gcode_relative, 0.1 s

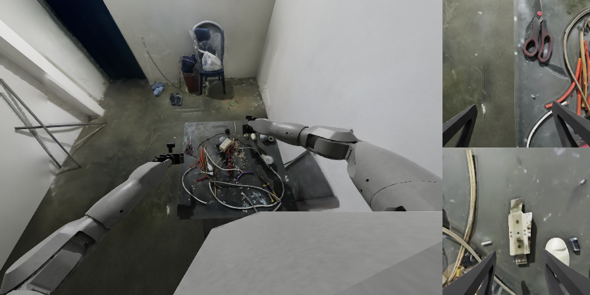R 681 -335 71, 36 -8 -93, -23 -97 -1, 54. L 587 246 125, 47 -10 -88, -23 -97 -2, 89. Base. Head -17 63. Camera 176 40 923, 44 -13 -89, -29 -96 0

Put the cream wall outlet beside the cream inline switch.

T1 G91 G1 X-9.7 Y-3.1 Z7.9 A-0.1 B-0.9 C0.2 S54.9
T2 G91 G1 X0.0 Y0.0 Z0.0 A0.0 B0.0 C0.0 S90.0
